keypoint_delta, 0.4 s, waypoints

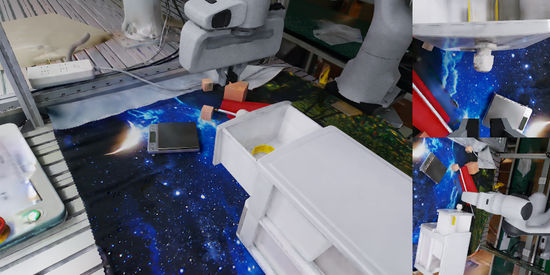R 60 240 445, -2 100 3, -85 0 -53, 9. Camera 453, 4 66 75, 100 -6 0

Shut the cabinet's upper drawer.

R521551463498499487514499497
